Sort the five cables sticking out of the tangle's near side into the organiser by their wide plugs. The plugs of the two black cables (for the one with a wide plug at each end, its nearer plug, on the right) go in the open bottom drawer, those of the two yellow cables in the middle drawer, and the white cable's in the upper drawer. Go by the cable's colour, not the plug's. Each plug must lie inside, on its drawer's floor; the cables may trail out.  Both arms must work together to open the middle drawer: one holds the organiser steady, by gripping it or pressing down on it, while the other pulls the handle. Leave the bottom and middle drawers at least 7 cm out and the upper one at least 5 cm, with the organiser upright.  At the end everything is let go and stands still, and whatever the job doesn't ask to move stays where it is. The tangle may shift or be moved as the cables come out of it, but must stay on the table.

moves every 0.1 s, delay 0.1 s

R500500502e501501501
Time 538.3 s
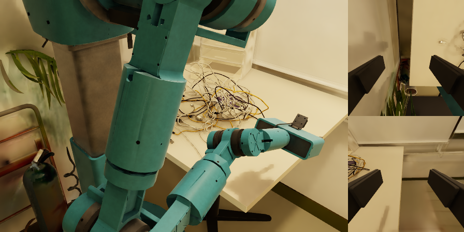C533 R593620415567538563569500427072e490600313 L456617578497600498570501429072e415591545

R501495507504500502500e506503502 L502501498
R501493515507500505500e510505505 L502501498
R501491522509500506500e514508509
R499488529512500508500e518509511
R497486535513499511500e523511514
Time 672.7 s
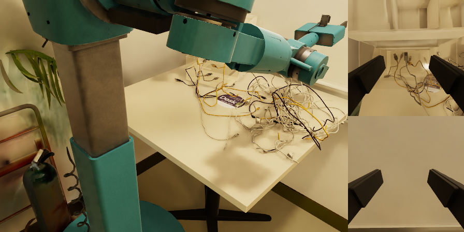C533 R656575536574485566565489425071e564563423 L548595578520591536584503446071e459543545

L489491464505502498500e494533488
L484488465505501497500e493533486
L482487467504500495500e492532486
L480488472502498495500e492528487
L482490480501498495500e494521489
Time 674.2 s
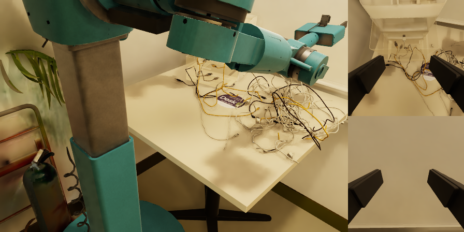C533 R656575536574485566565489425071e564563423 L536586556528584546585501447071e455564536

hold
hold
hold
hold
hold
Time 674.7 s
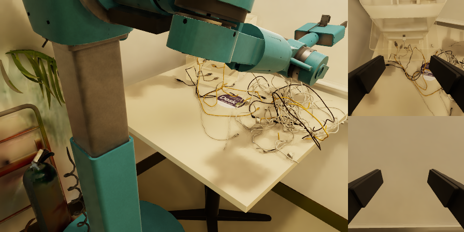C533 R656575536574485566565489425071e564563423 L536586556528585546585501447071e455564536

done
